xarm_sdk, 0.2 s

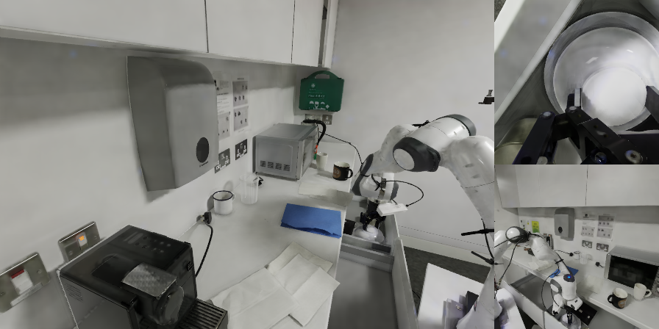R 411 -389 -134, 1 0 -100, 57 82 0, 67. Camera 223 785 601, 61 -71 -36, -76 -65 -1
arm.set_servo_cartesian([410.9, -389.1, -133.6, 179.7, 0.8, 145.3])
arm.set_gripper_position(650)

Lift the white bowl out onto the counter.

arm.set_servo_cartesian([409.6, -386.3, -121.7, 180.1, 0.1, 145.4])
arm.set_gripper_position(260)
